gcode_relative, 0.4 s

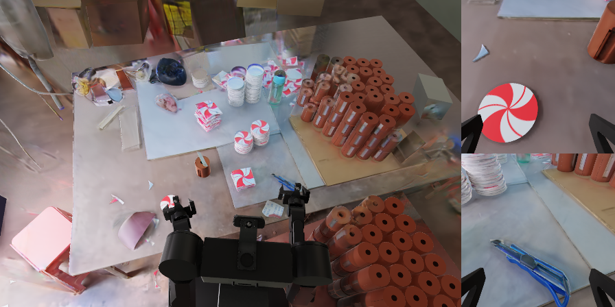R 438 -241 101, 93 -2 -37, -2 -100 0, 99. L 319 312 89, 81 29 -52, 34 -94 1, 99. Camera -179 50 1384, 53 2 -85, 6 -100 2

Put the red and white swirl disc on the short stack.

T2 G91 G1 X-31.9 Y21.3 Z-24.5 A-0.6 B3.1 C5.2 S99.3
